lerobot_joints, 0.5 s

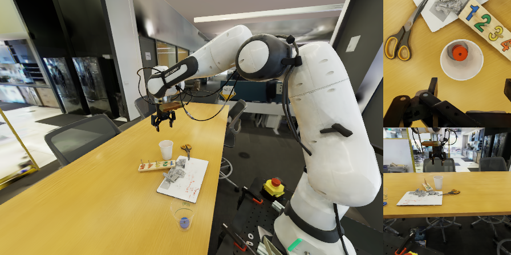R joints -6 31 9 -85 -5 116 10, 704 12 211, 0 0 -100, 11 99 0, 83. Camera 106 448 565, 60 -68 -43, -75 -66 0
{"j1.pos": -6.2, "j2.pos": 30.8, "j3.pos": 9.0, "j4.pos": -85.0, "j5.pos": -5.4, "j6.pos": 116.5, "j7.pos": 10.3, "grip.pos": 100}

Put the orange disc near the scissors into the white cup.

{"done": true}
